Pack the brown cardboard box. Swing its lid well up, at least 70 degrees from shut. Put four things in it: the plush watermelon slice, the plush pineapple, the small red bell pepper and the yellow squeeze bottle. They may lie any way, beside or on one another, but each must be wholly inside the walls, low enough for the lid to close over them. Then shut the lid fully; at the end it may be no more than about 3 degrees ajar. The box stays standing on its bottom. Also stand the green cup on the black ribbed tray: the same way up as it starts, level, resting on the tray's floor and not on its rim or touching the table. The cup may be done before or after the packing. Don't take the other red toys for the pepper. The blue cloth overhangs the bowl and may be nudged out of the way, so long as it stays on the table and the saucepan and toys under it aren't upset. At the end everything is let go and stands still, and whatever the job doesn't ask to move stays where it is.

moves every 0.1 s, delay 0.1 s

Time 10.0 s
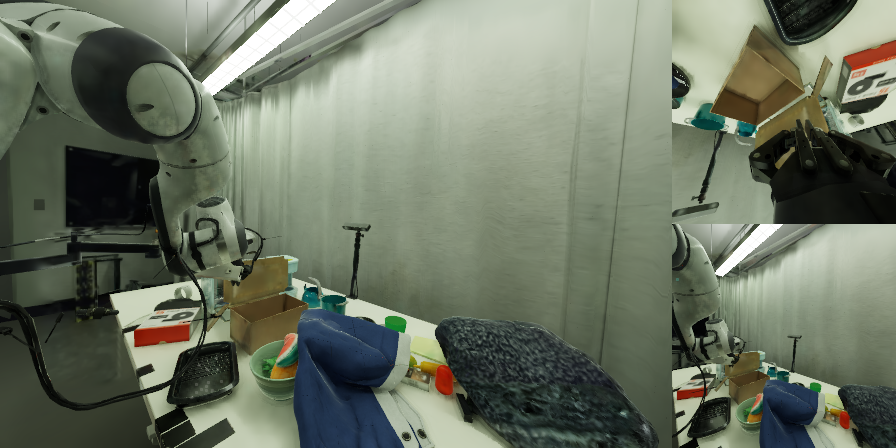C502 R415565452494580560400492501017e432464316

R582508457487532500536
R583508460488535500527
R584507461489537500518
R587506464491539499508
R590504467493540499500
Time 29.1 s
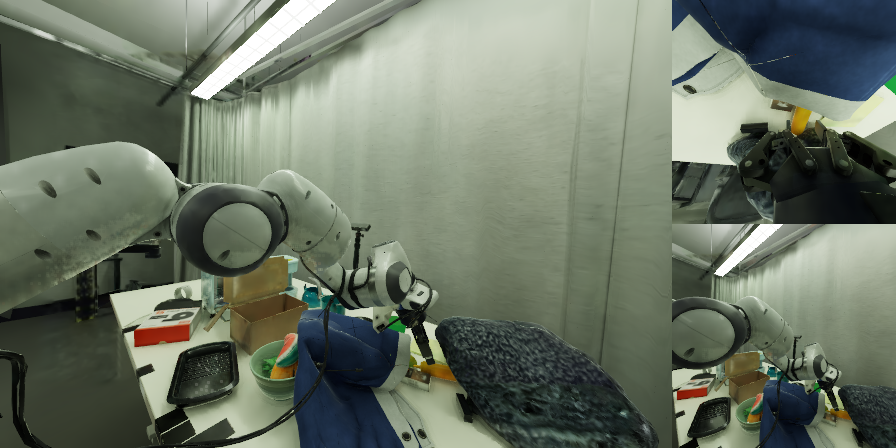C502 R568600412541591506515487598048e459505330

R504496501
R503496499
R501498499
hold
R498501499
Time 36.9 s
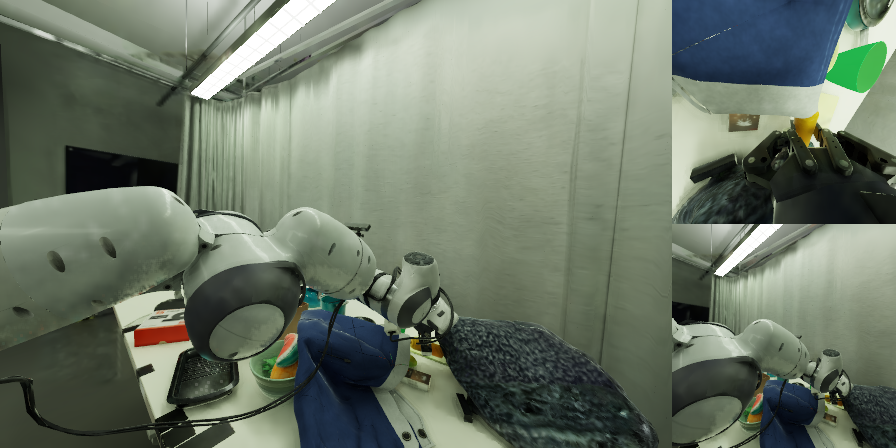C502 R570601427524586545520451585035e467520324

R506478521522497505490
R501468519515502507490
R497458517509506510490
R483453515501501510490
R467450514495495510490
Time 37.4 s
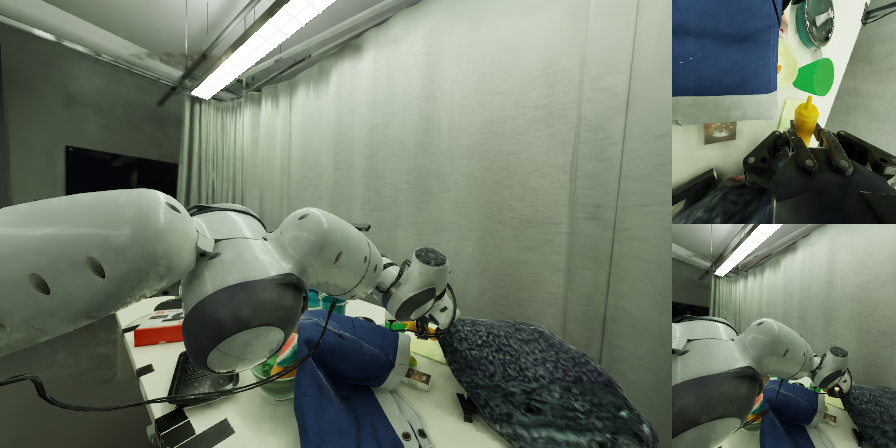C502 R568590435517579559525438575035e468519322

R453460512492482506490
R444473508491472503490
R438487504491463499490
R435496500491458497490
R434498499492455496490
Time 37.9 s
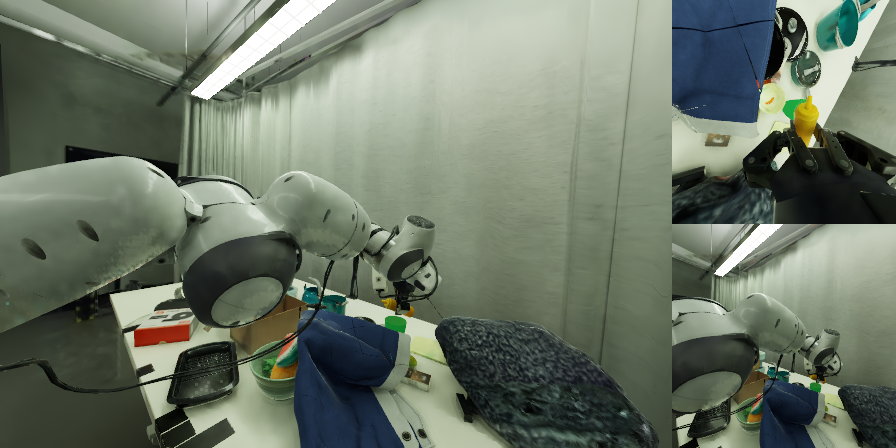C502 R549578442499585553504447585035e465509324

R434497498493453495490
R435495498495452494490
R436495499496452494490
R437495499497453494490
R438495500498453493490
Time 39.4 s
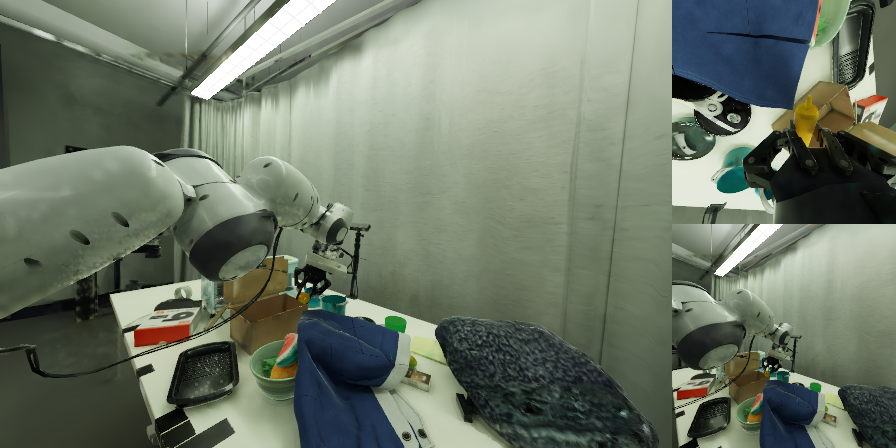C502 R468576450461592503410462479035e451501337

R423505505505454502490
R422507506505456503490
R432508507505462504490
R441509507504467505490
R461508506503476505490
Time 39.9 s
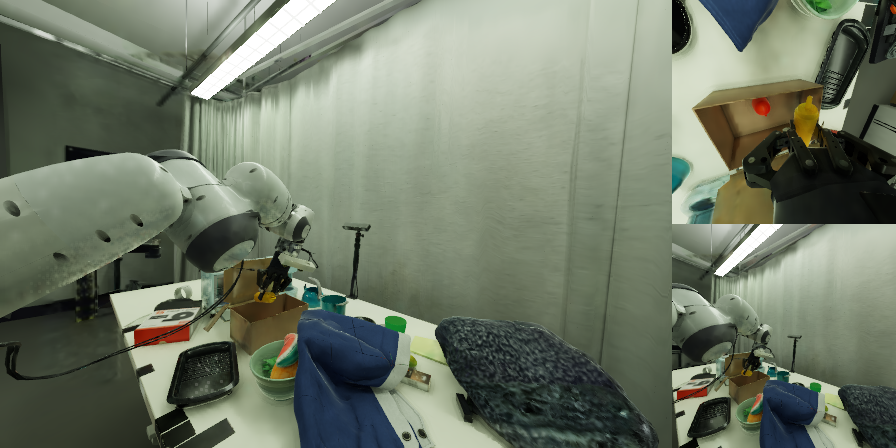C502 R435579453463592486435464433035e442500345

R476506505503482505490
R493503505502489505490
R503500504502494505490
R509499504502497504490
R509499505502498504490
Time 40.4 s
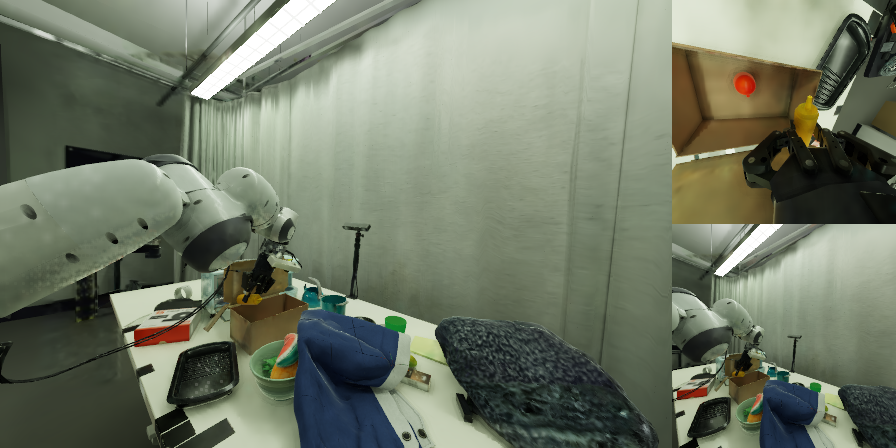C502 R423581453465592480448464422035e438502348

R509499505501499504490
R509499505501499504490
R508499506501500503490
R507498506
R504497505
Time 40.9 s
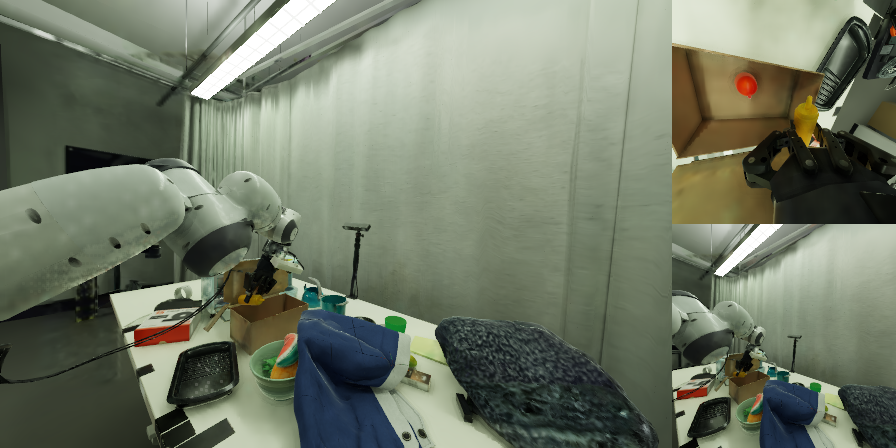C502 R425581453463591480451462422035e438503349

R502497504
R500497502
R499498501
hold
hold
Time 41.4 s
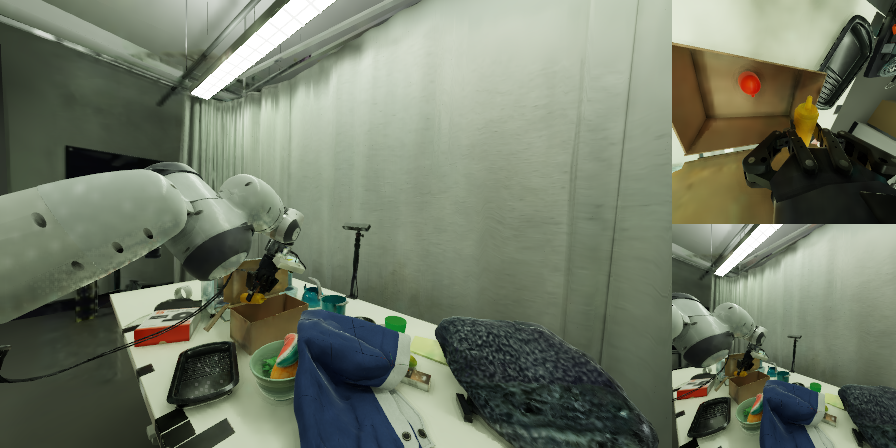C502 R426580455461590481451463421035e438505349

hold
R501500498
R502500498
R502500498
R501500498
R501500498
R501500498
R501512499
R501523499
R500540500
R497553502
R496559505503500500490
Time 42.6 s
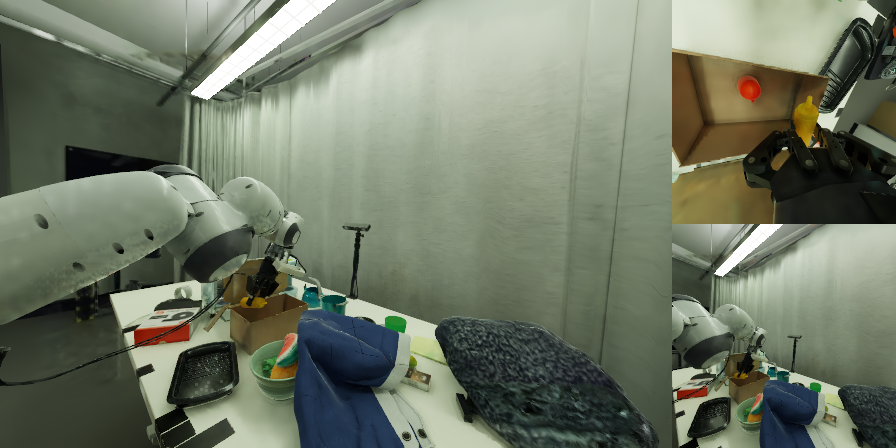C502 R427584454462590480450462422035e438506350

R495559506503500500490
R495551506503499500490
R496544505503499500490
R496533506503499500490
R496526507503499500490
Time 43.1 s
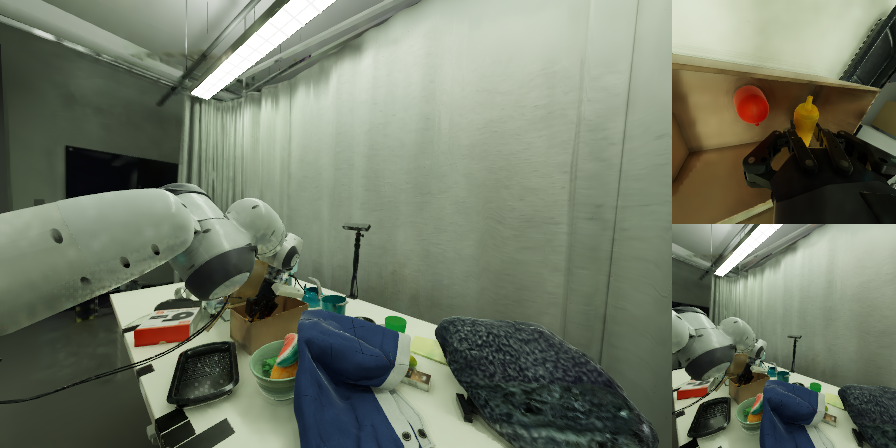C502 R426603453462590480449461423035e440513351

R496517507503499500490
R497510507504499500490
R497506507504499500490
R498505507503499500490
R497505505503498500514
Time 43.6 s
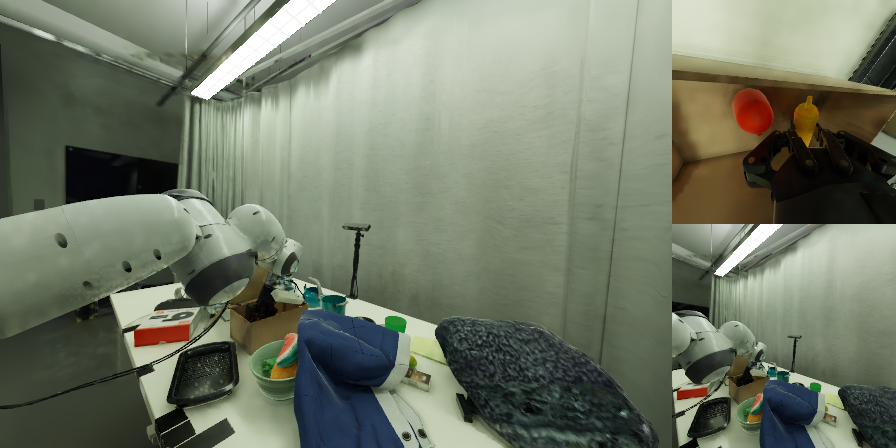C502 R426609453462590480449462423035e440516352

R497505505503498500512
R497505505502499500512
R498504503501499500505
R498503501
R499502501
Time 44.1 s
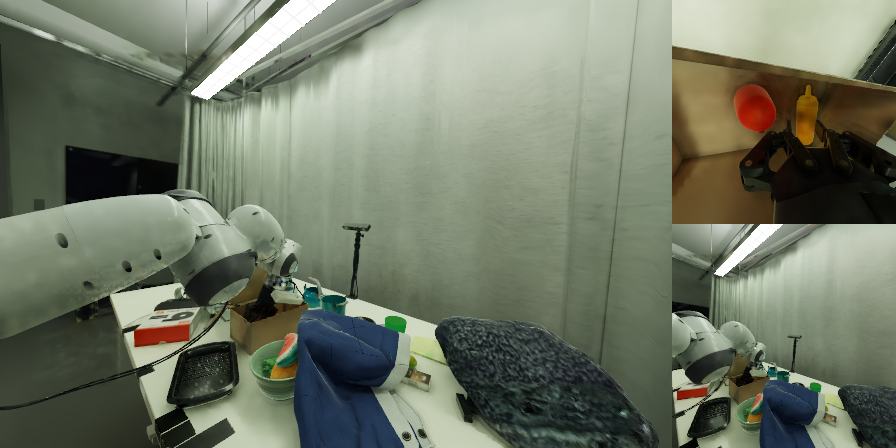C502 R426609454463591481450463422047e440516352

hold
hold
hold
hold
hold
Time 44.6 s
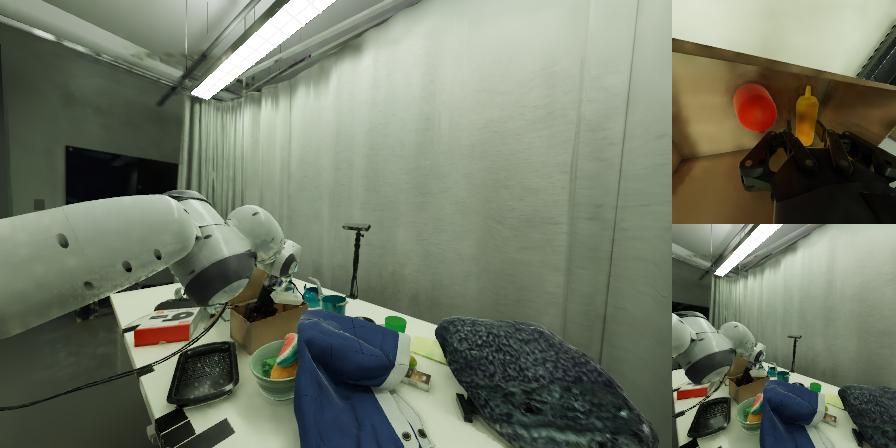C502 R425610455463591481450464421047e439516352

hold
hold
hold
Re491489503
Re480480507
R501497501e468473511
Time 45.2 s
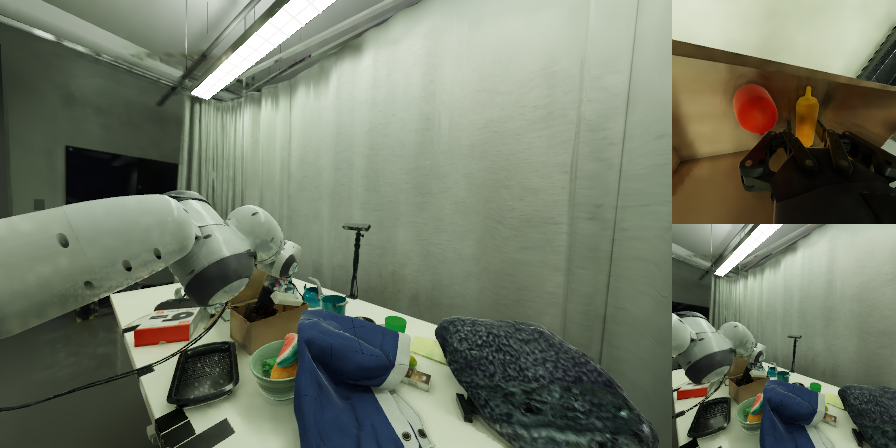C502 R425611454462591482451463421047e438515353

R501493501e460470513
R501494501e456472514
R500494500e454478513
R499496499
R500498498
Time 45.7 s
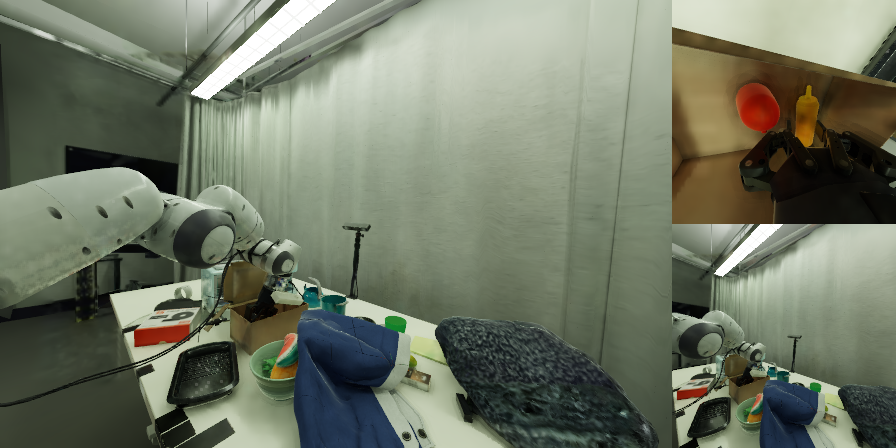C502 R425610456463591481450464421047e425509357

R500500495
R501501494500501503500
R500500495500501503500
R497499497
R495497499
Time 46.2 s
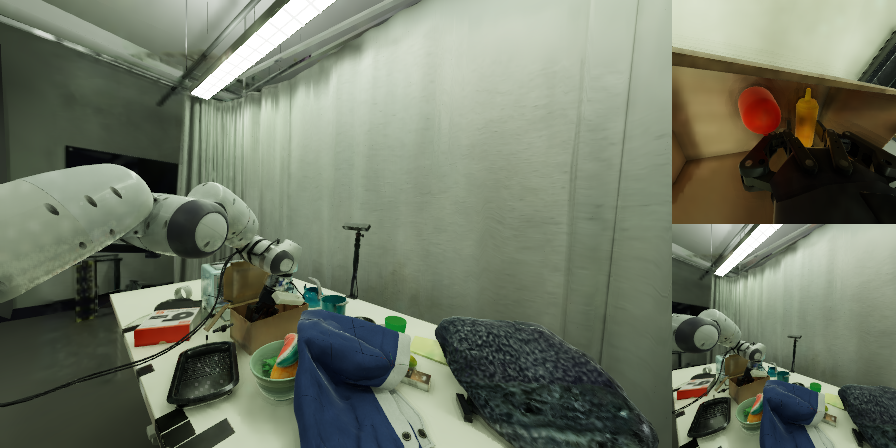C502 R426611455463591482450464421047e422507358

R496497499
R497498500
R497499500
R498500500
hold
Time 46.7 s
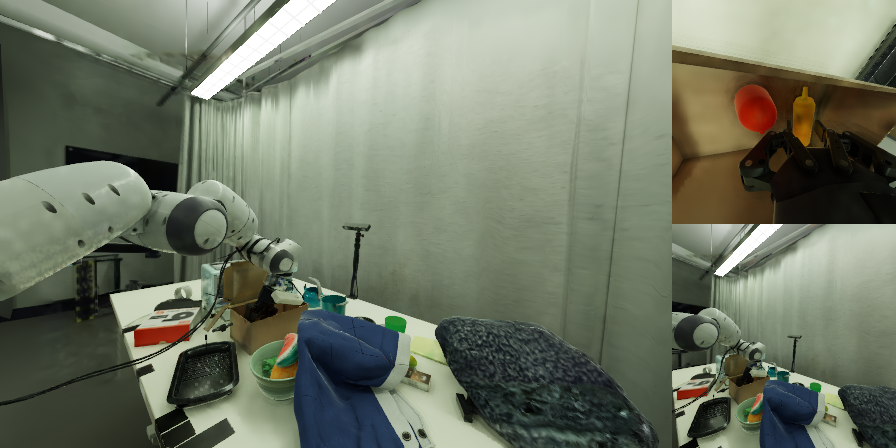C502 R425610454462591482450464421047e421506358

hold
R501501501
R501501502
R501501502
R501501502
R501501502
R501501502
R505490503
R508478505
R509455504
R508434502
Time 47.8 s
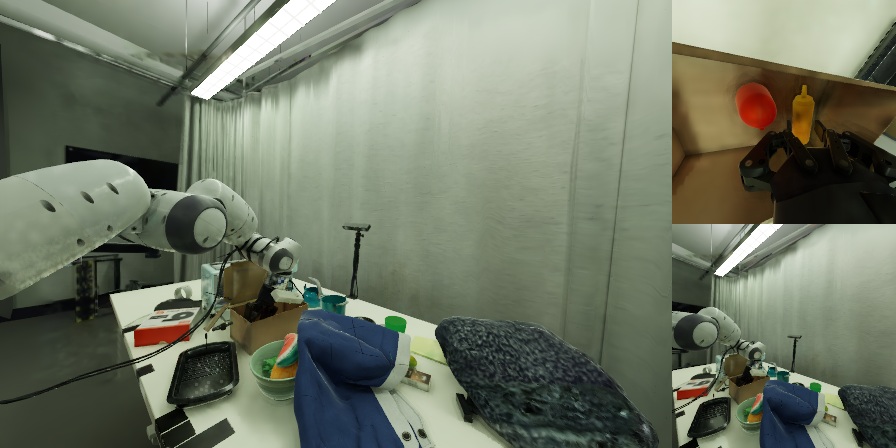C502 R426607455463591483450465421047e421504357

R510427488501507498500
R514428476503513497500
R517448458505520495500
R515469452505520495500
R515484437506525494500
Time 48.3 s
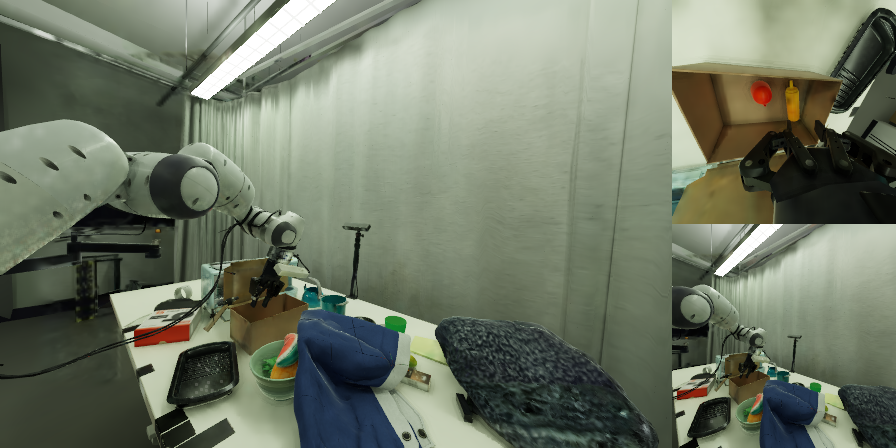C502 R432584455465594493441473424047e420488349

R507498440504521496500
R510502429506526492500
R515502420507532489500
R521499412509537485500
R522495405509539483500
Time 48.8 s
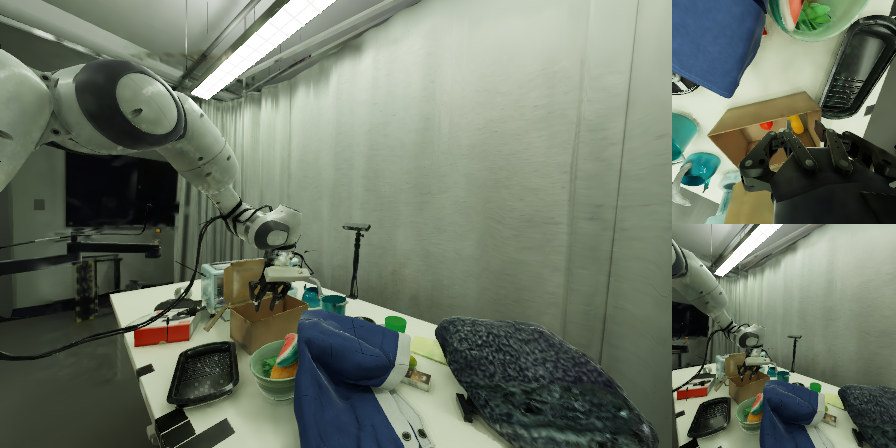C502 R443582438477596513417488445047e416466331

R520497398508540483500
R519498398507539481500
R518495411505535482500
R509492434505526486500
R508490447505522489500
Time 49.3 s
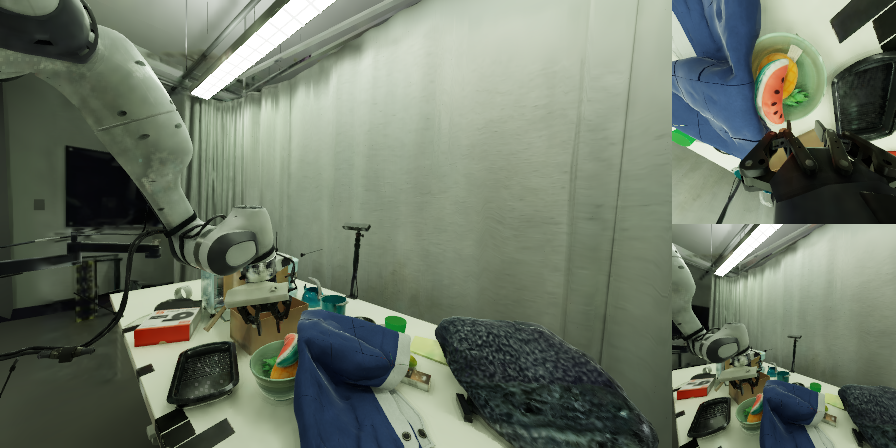C502 R455583408508596525401512488047e408453309

R508490459505518490500
R516491457503520489500
R521491454503521488500
R519491461502518490500
R515490470502514491500
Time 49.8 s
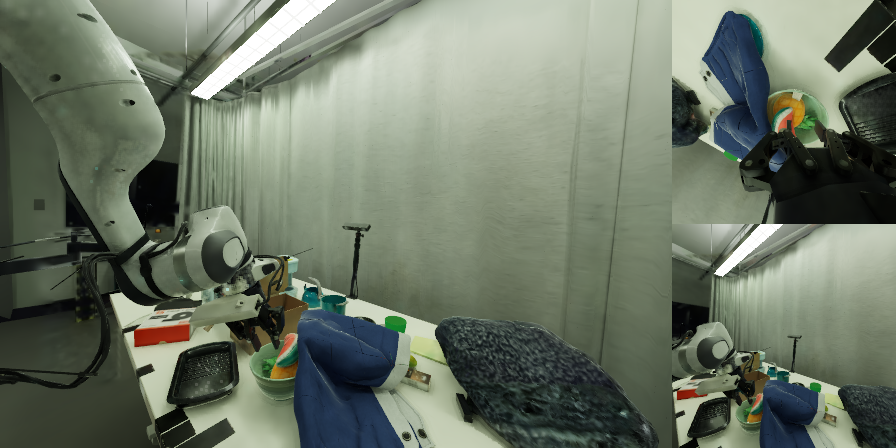C502 R461583386530593523405526517047e405449295

R510490484501508494500
R506491494500505495500
R505492499499502496500
R505493501499501496500
R506494501499501496500
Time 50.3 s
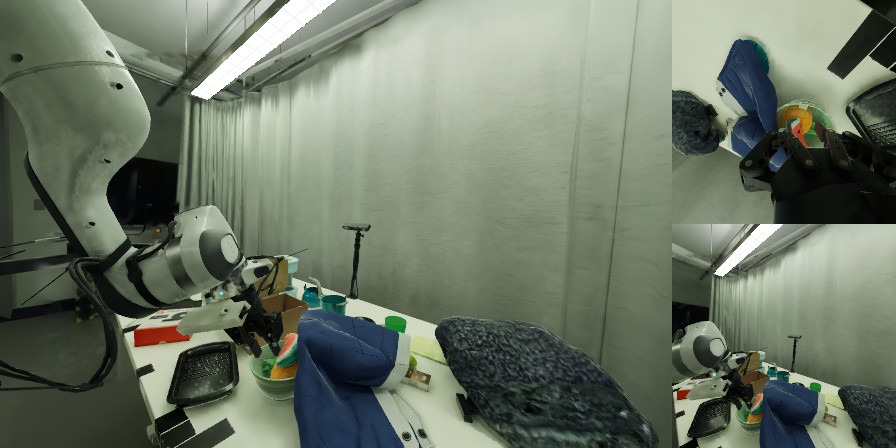C502 R462582381535591522408528527047e403449291

R507494500498501496500
R507494501498501496500
R506494502499500497500
R505496503
R504498503
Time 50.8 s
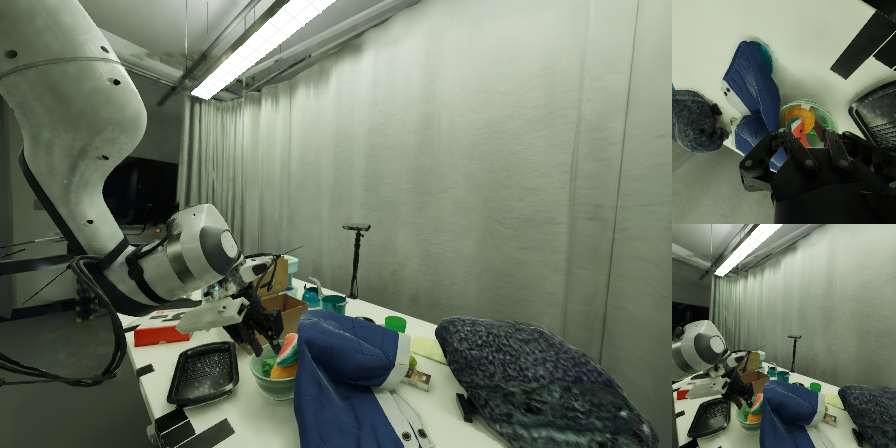C502 R463580380538590521409532527047e402449290

R502500502
R501502502
R500502501
R499503501
R499503501
R499503501
R499503501
R500502501
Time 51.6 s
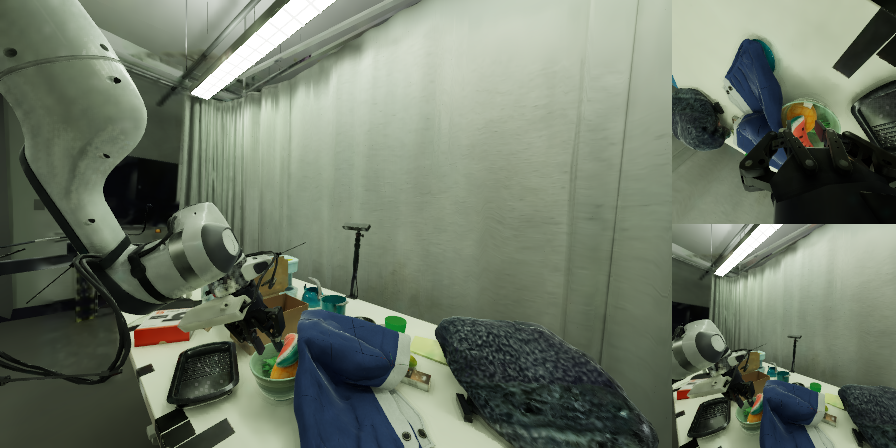C502 R464580381538590521409532527047e402449290

hold
hold
hold
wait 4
R502507502503501504506
R504513503505503507506
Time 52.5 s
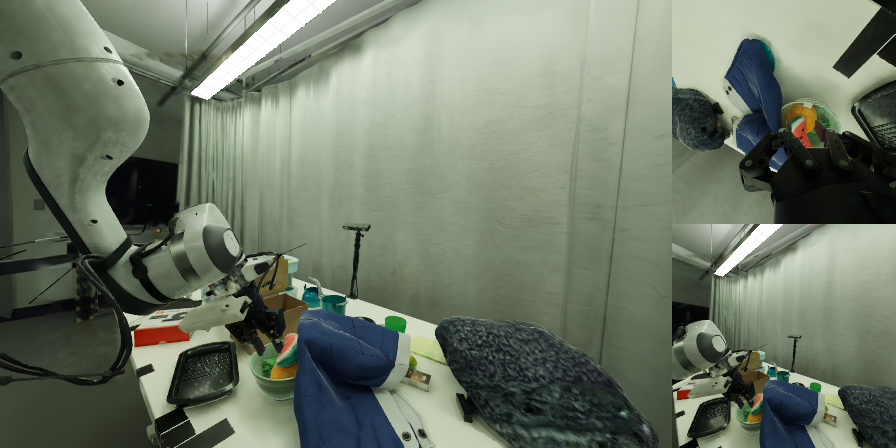C502 R464580381538590521409532527047e403449291

R510521511505503507500
R515527518504502506500
R516528522503501504500
R516527523502501502500
R514523521
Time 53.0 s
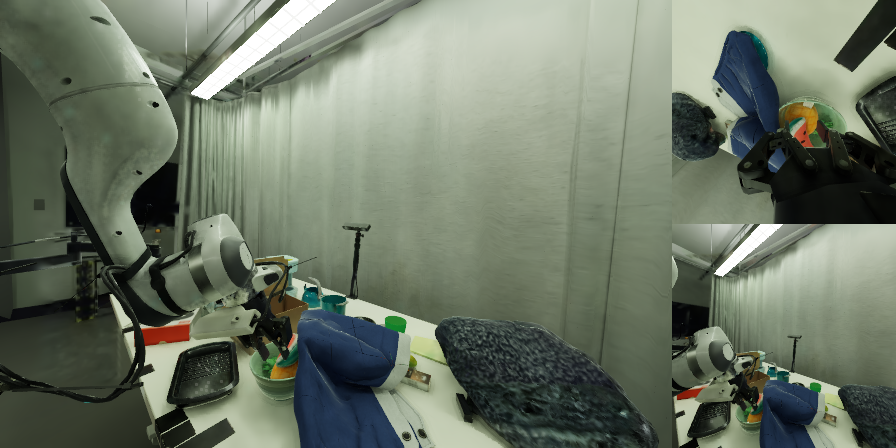C502 R467587385534591523408526530053e409451298

R513518518
R509511513
R506506508
R503502504
R502500502
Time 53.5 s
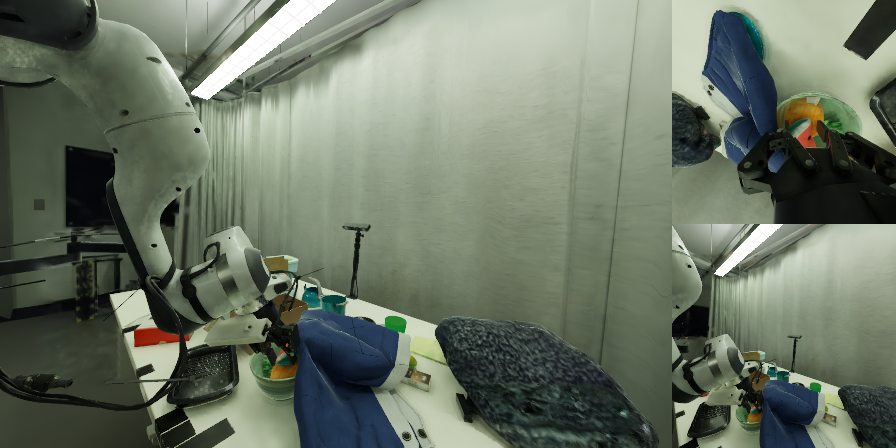C502 R470592390534591523409526531053e415454306

hold
hold
R501500500501499501460
R500500500500499501460
R499500500500499501460
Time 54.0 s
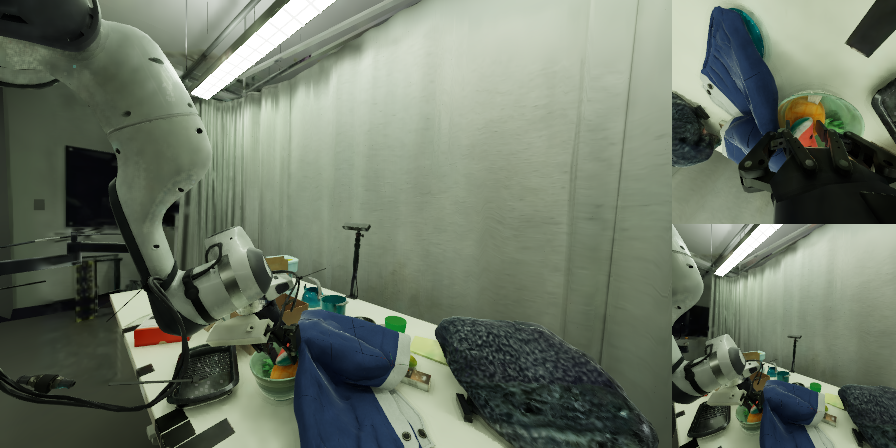C502 R471592390533591524408525531045e416454306

R499501499499499500460
R499501499499499500462
R499501499499499500462
R491495498497497500462
R484489497495495501490
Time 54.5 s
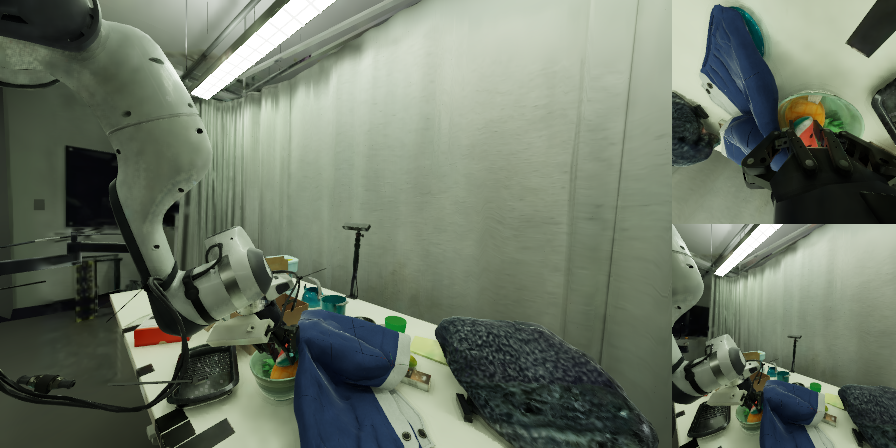C502 R471592390533591524408525530039e415454306

R472480496496492499490
R463471492496490497490
R460457493498489498490
R461447495498489499490
R465452512493486501490
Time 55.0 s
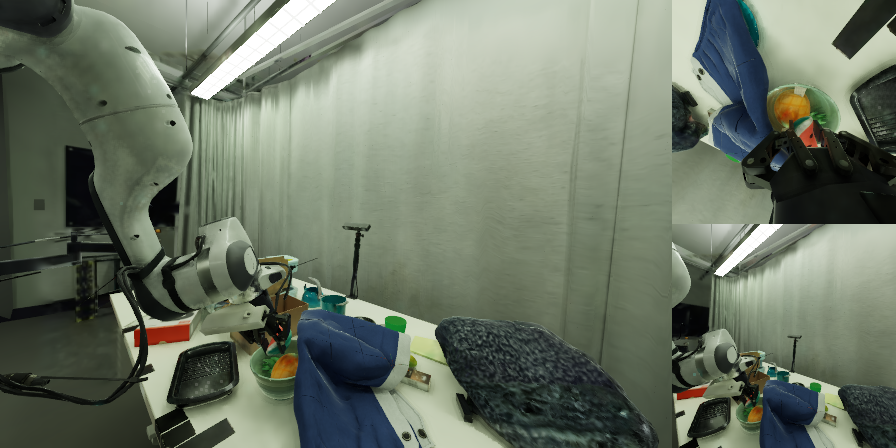C502 R464588393529592526405524520039e411452303

R467462527487484502490
R469476549479481503490
R475485568474479503490
R479492583471478501490
R481499592470477500490
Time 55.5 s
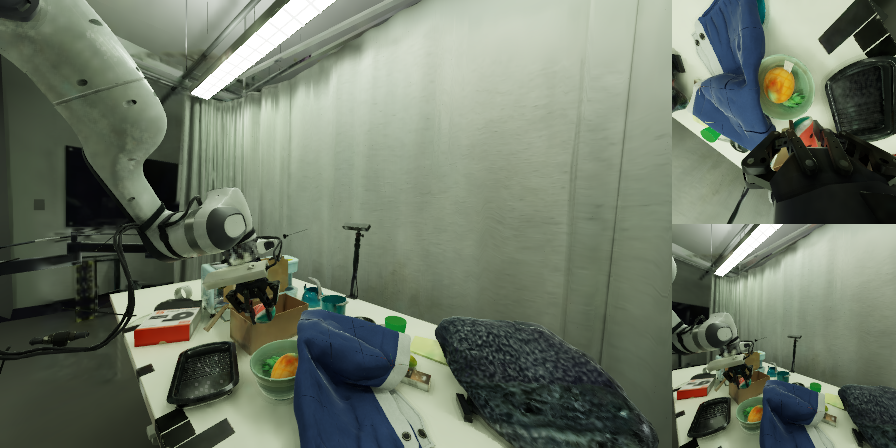C502 R452573404523596518403524496039e403450299

R482505595471479499490
R484506596473481499490
R488505587478485498490
R493501580482488497490
R500497562487492496490
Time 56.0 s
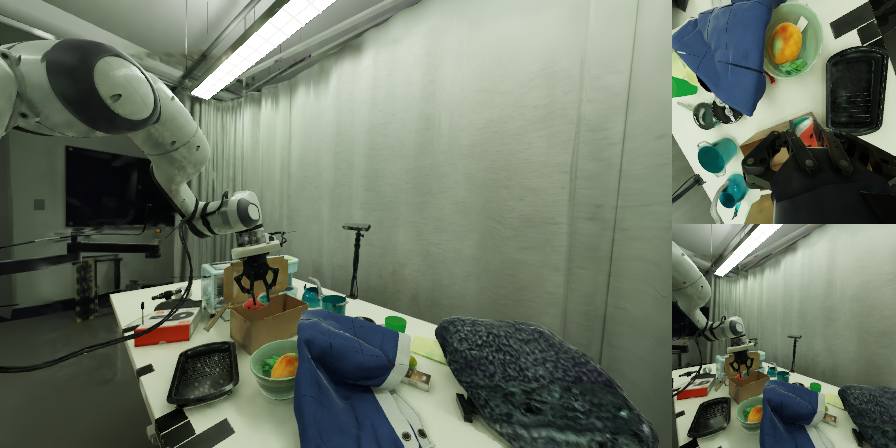C502 R441573436521597490410516460038e408465331

R504495546491495496490
R507495528494498496490
R508494515496500496490
R508492506497501496490
R507491502498501496490
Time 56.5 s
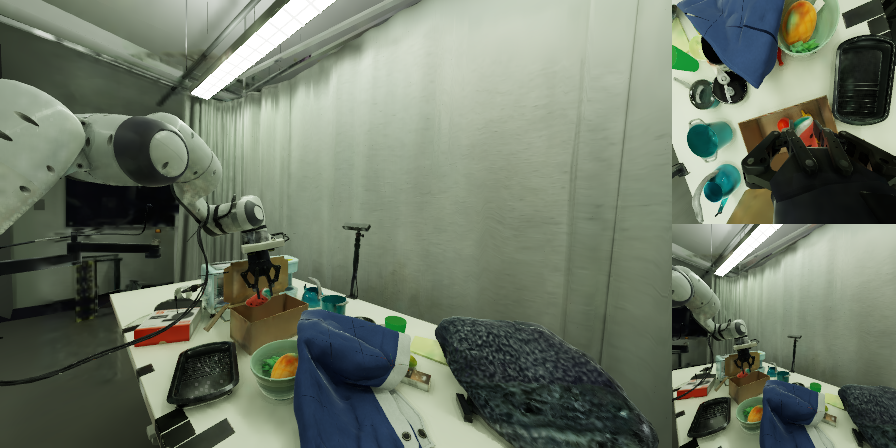C502 R439575450523596484413513452038e409478346

R507491500498501497490
R506492499498501497490
R504494499498501497490
R502497500
hold
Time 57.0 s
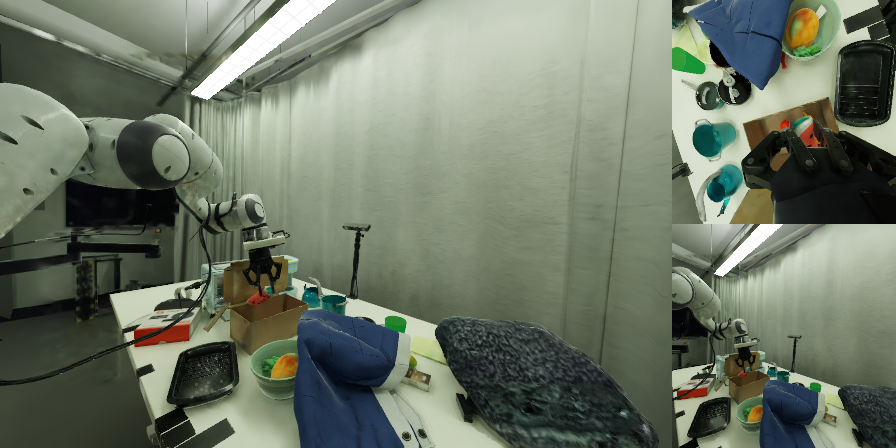C502 R441572450526595482414515452038e409479347

hold
hold
hold
hold
hold
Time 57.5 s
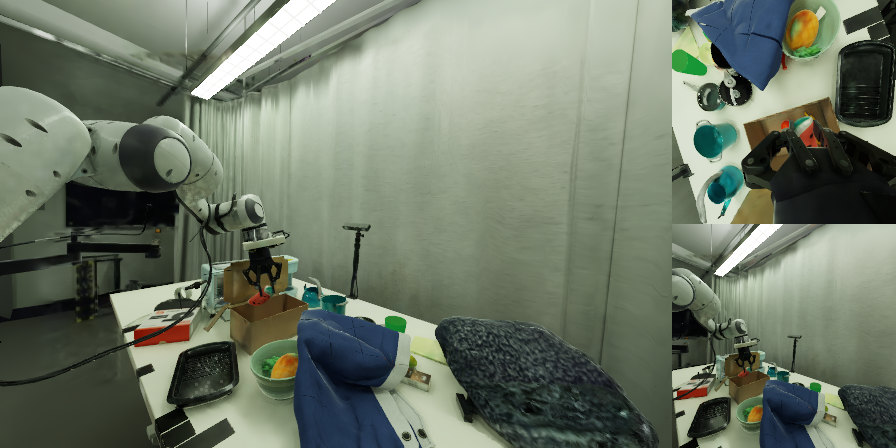C502 R441572451527595482413515452038e409480347

hold
R500510499
R500520499
R500535499
R500548499
R500552500
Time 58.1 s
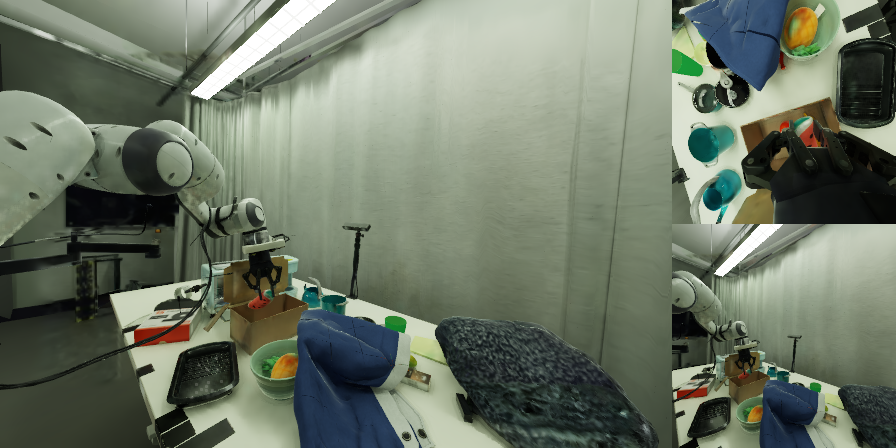C502 R441576450526594480413514453038e409481348

R501551500
R501544500
R501537500
R501527500
R502521499
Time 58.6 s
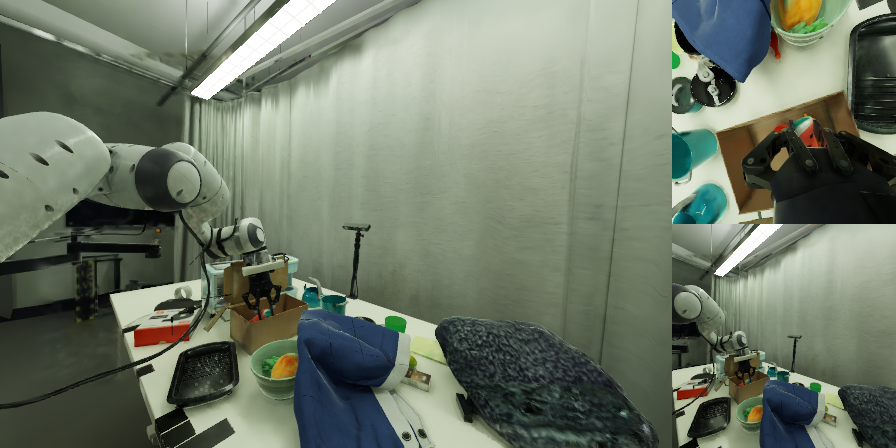C502 R440594450526594480413514453038e411487352

R502513499
R503507499
R503503499
R503502499
R503502499502500500523
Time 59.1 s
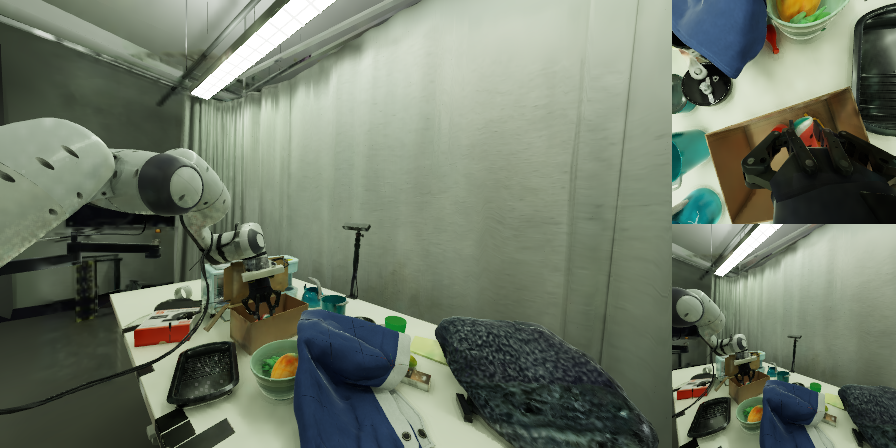C502 R440598450526595480413514453038e411489353

R503502499502500500523
R502502498502500500523
R500501497501500500516
R499499496501500500506
R498497496
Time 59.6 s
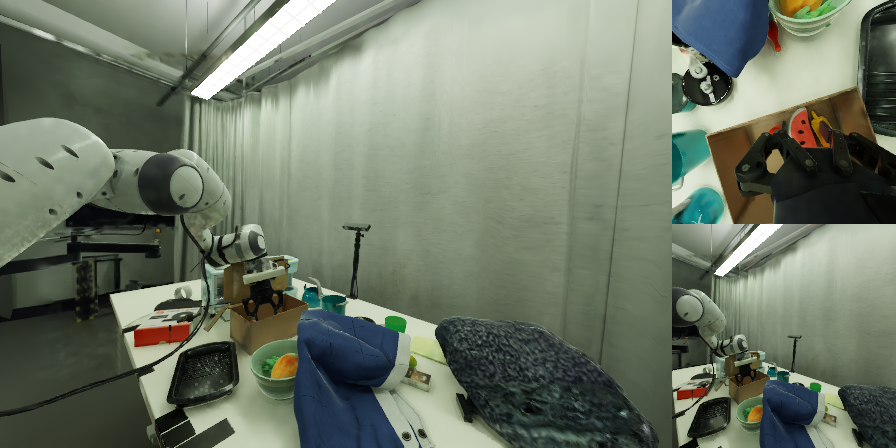C502 R442599451526595482413515453061e411489353

R498496497
R498496498
R498498499
R498500500
R498501500
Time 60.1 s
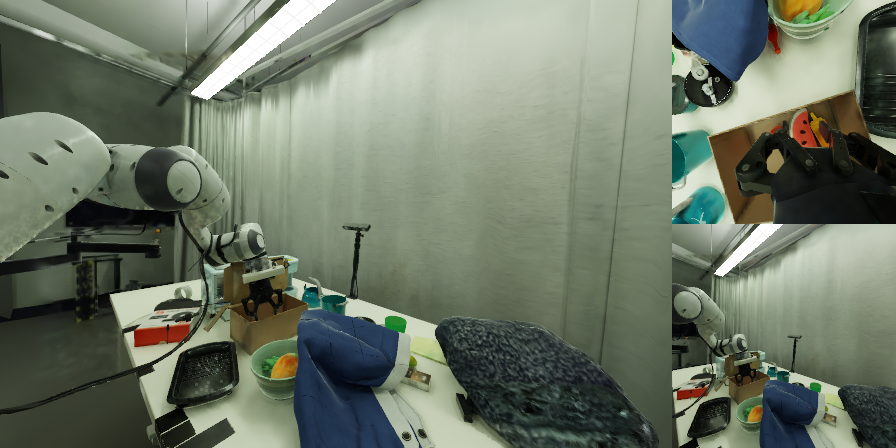C502 R441598450526595482413515453060e411487352

R499502501
R499501501
hold
hold
hold
